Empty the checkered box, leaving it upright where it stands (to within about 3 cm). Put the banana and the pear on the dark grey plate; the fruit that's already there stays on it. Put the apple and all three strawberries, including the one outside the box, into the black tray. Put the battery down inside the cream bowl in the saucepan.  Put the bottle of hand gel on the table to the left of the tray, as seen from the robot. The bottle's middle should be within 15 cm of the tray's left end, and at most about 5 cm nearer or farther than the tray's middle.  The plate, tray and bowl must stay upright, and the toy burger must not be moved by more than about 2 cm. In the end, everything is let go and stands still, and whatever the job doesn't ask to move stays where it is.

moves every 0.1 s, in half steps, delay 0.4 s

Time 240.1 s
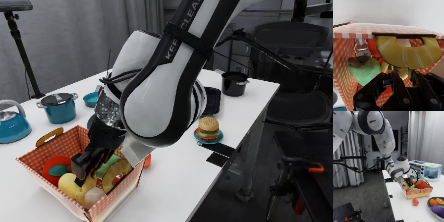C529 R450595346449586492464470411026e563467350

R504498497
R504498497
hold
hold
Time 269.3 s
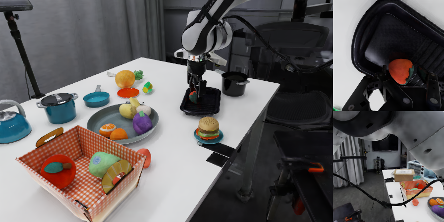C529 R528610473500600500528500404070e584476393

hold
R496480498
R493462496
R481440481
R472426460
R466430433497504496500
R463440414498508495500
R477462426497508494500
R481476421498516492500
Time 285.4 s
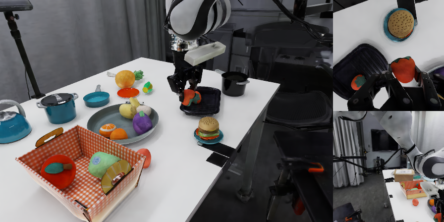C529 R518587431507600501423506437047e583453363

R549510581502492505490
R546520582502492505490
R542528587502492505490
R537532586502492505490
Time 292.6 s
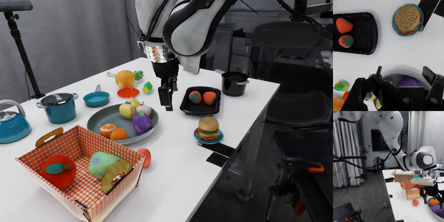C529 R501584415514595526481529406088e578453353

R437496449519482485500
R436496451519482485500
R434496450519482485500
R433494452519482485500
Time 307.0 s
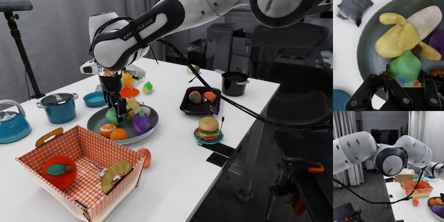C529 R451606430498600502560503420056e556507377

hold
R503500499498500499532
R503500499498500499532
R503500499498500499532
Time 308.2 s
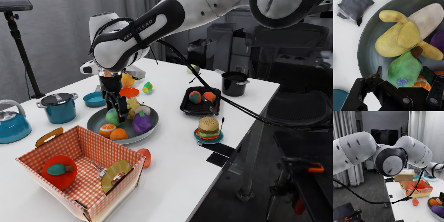C529 R451606431497600502559503420088e556507377

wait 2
R499480493
R499462490
R496434475
R494414460
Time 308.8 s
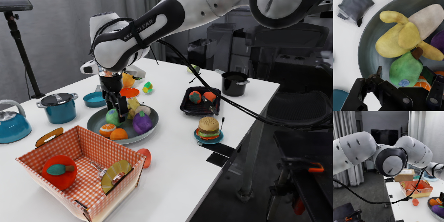C529 R451606431497600502559503420088e556507377

R494406433502488501500
R497408414508476502500
R500426400511466504500
R504444397515460506500
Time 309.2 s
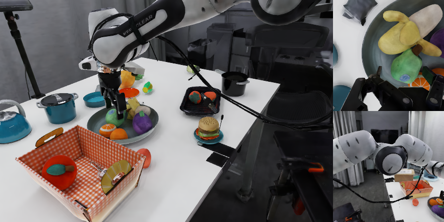C529 R450602431495600503560505420088e556504376

R515468426512470502500
R516480429514470503500
R513486430516468504500
R506486419517462507500
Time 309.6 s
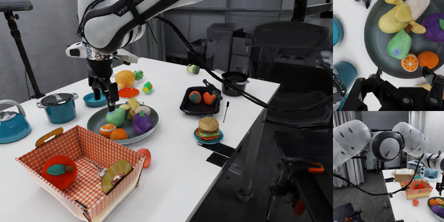C529 R445589420491599504568510427088e557492373

R501482407519460508500
R499480402518458510500
R498478403518458510500
R500478404518458510500
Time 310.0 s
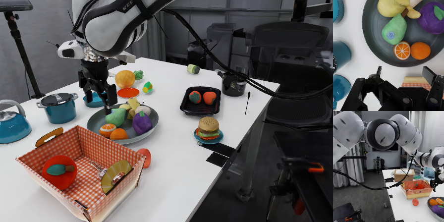C529 R443586407485599508579517441088e560481367

R498478408519460511500
R495482409519460511500
R494486408519460511500
R491494408518462510500
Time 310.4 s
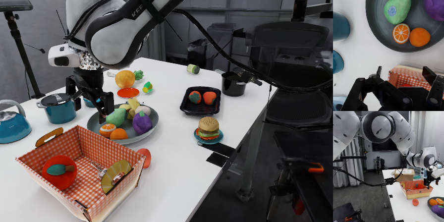C529 R441585394479597511587524457088e561476363

R488502409516464509500
R488510418512474507500
R486512431509484505500
R487512445505492503500
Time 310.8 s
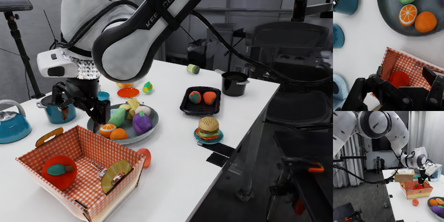C529 R438583381471595513592532477088e562472359

R488508468505498503500
R485512478
R485516482505502503500
R482518483505502503500
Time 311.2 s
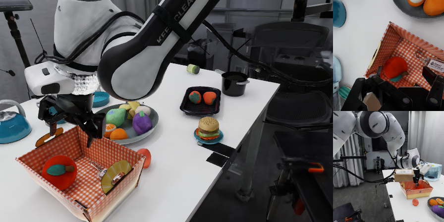C529 R437585367467594513593534491088e561471355

R480518482505502503500
R477516483504502505500
R475514484504502505500
R474514486504502505500
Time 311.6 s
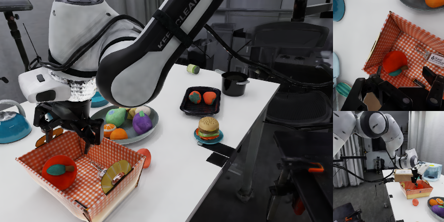C529 R437586363467594513594534492088e560471353

R473512487504502505500
R474510493504504505500
R475506496504504505500
R478504499504502505500
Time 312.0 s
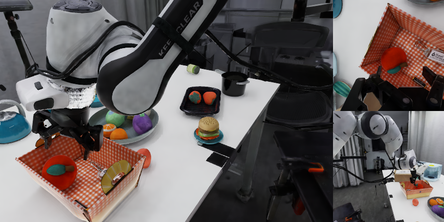C529 R436589360468594513594534492088e559473351

R478502502504502505500
R478502502504502505500
R478502502504502505500
R482504499
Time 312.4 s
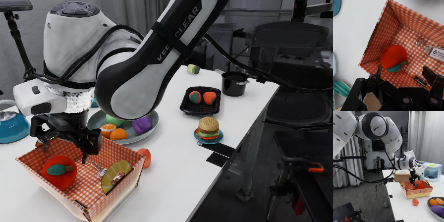C529 R436589359468594513594534492088e559473351

R488504498
R492502498
hold
hold
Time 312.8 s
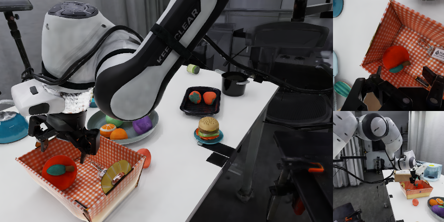C529 R434589359467593514593535492088e558474350

R503498504
R504498502
R504500500
R504500500
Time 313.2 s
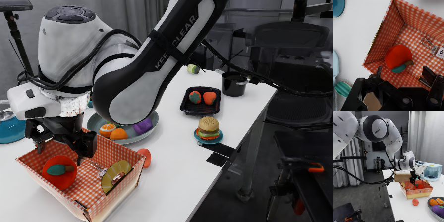C529 R433590359466593515593536492088e557475350

R504500500
R504500500
R504500500
R504500500
R504500500
R504500500
R504500500
R504500500
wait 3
R501496498
R501496498
R501496498
R495514502
R489530503
R483544507500496500500
R476556507
R469558511
R464556512
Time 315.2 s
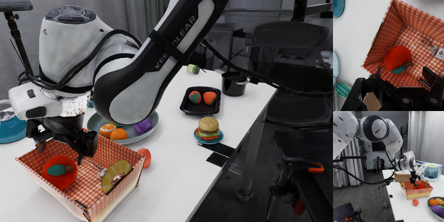C529 R433591359466593515593536491088e557476350

R462550511504496502500
R462544511504496502500
R466532509504496502500
R467530507504496502500
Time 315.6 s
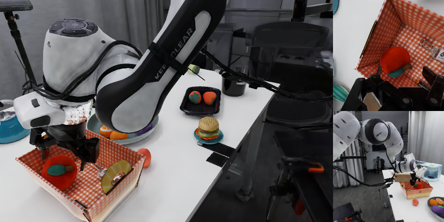C529 R433596360467593514593535492088e556479351

R469528506504496502500
R472526505
R474528506
R474530506
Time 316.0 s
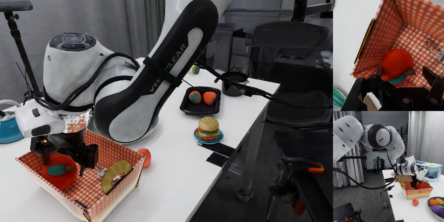C529 R431601361467593514593535492088e553483351

R475526504
R477528504
R477530504
R480528503
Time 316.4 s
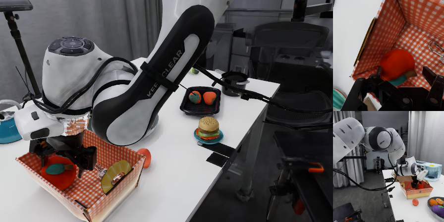C529 R430603361466593514593535492088e552486352

R481526501
R483522502
R486520501
R486520501
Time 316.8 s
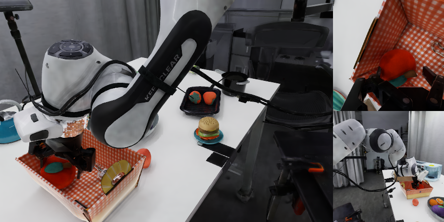C529 R429604362466593514593535493088e552488352

R488520500
R488518500
R493514501
R496510498
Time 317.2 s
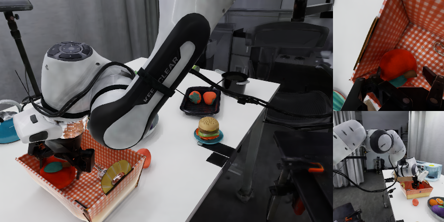C529 R428605362466593514593536493088e551489352

R501506498
R504502500
R506500501
R506500501
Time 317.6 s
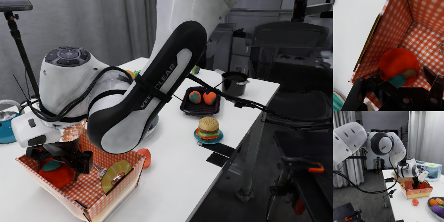C529 R426606362465592515593536494088e550491351

R506498501
R506498501
R506498501
R506498501
R506498501
R506498501
R506498501
R506498501
R504498500
R504498500
R504498500
R504498500
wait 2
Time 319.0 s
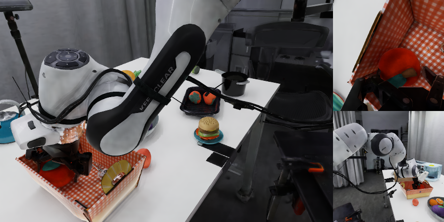C529 R426607362465593515593536495088e550492351

hold
hold
hold
hold
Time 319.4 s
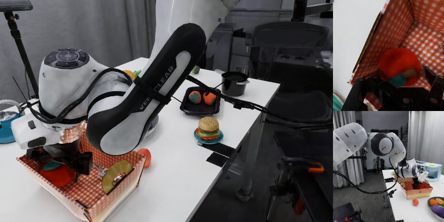C529 R427607362466593516593535494088e550492351

R497500496
R497500496499498502460
R497500496499498502460
R497500496499498502460
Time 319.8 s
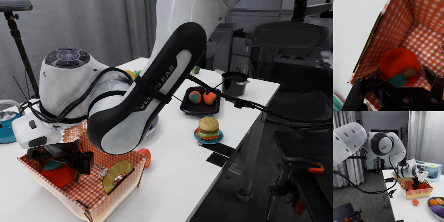C529 R427607362466593516593535494088e550491351

R502510496498498499460
R502510496498498499460
R502510496498498499460
R501510498
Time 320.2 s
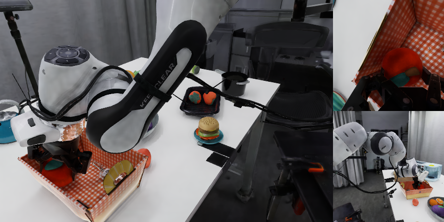C529 R426606362465592516593536494075e550491351

R499510497
R499510497
R499510497
R499510497
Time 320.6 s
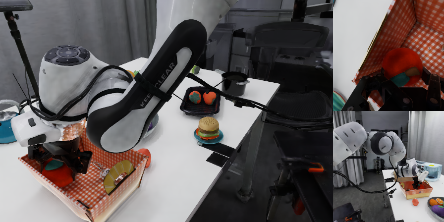C529 R427606362465593515593536495075e551490351

R499510497
R499510497
R499510497
R510488503
R520466509
R538430518
R552396526498500499490
R561364534497502496490
R568344537498502495490
R578350545498502492490
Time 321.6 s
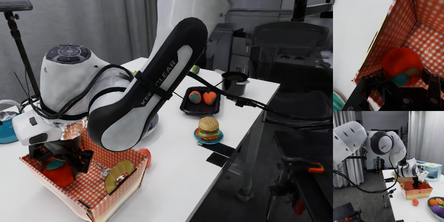C529 R428605362466593515594535495075e552489352

R585362549499502490490
R589394553498502492490
R587422557499502493490
R563448543
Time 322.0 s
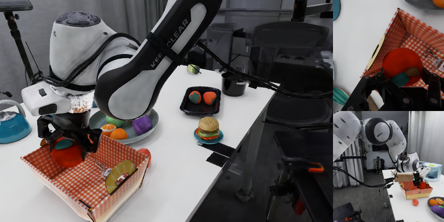C529 R435591367468594513594533493075e558476356

R557466545499500497490
R556474549497500496490
R558480557497502496490
R561480568499502497490
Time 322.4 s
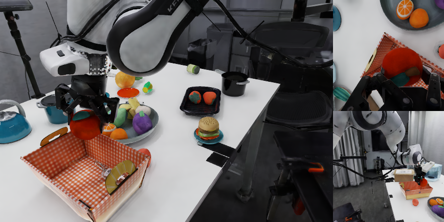C529 R447578375473596511596528492075e568464358

R561482572499502497490
R560482569499502497490
R558482568498502499490
R557484567498502499490
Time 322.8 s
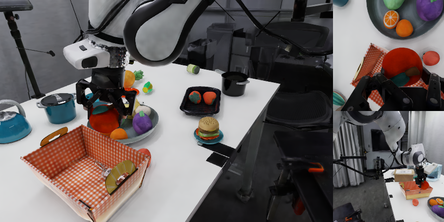C529 R459580383478597509597523491075e574459361

R556484569500502500490
R553484570500502500490
R552484572500502500490
R550482571500502500490
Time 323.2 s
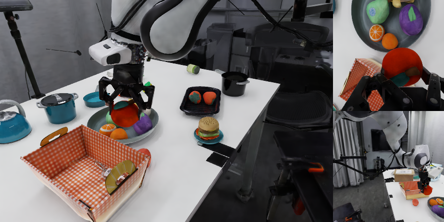C529 R469582392482598508598518490075e578457364

R552482572500502500490
R551484573500502500490
R551484573501502498490
R551484573501502498490
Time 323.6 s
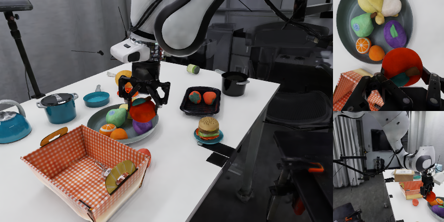C529 R481585402486599506598514489075e582455368

R551484573501502498490
R553484574499502497490
R554484577499502497490
R553484579500502496490
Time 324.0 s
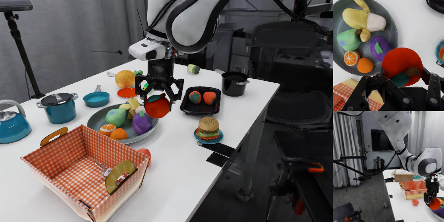C529 R491587411489599504599511488075e586455371

R553486579
R552488581502502496490
R553490582502502496490
R554490584500502496490
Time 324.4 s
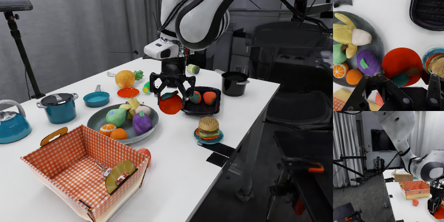C529 R502589420492600502599508487075e589454374

R551494585500502496490
R551498587500502496490
R545506588
R541516588501502498490
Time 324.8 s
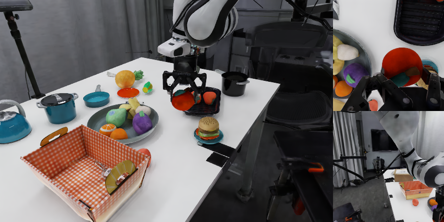C529 R513591429496600500599504486075e592454377

R520510572
R510516569
R503518565
R500518566
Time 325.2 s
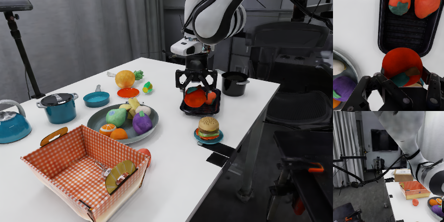C529 R524594438500600499599500486075e595455380

R493512562505500503490
R490512560507500504490
R484512558509500505490
R483512557509500505490
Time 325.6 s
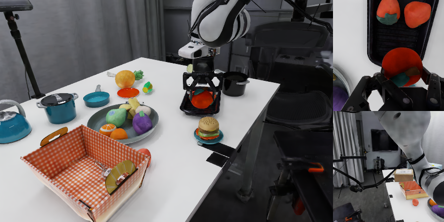C529 R531599443501600496599498485075e596457384

R483510557509500505490
R483508557509498505490
R483506557509498505490
R484506555510500503490
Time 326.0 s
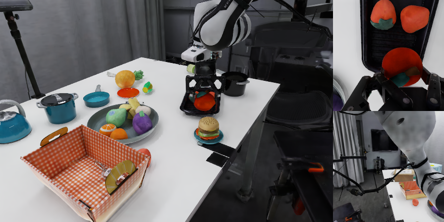C529 R533602445502600496599498485075e596460386

R484506555511500504490
R482502554511500504490
R479496550511498504490
R479492550510498503490
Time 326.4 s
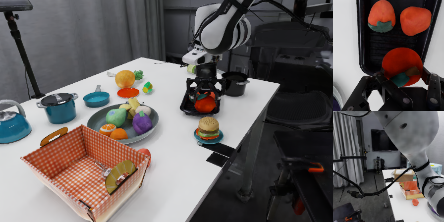C529 R534605446501600495599498485075e595461388

R479488548510498503490
R479488548510498503490
R480488546510498503490
R484492541510498503490
